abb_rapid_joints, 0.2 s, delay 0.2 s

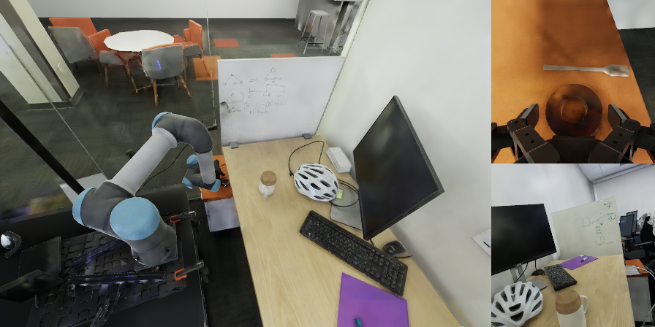R joints -125 -4 91 -197 -125 -302, 361 491 -190, 64 -11 -76, -17 -99 0, 85. Camera 199 -349 913, 24 63 -74, 95 -30 5
MoveAbsJ [-125.4,-4.2,91.0,-196.9,-125.5,-302.1], vmax, fine, tool0;
g_MoveTo 84.8;

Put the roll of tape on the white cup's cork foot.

MoveAbsJ [-126.4,-2.4,89.0,-197.2,-125.0,-303.0], vmax, fine, tool0;
g_MoveTo 80.9;
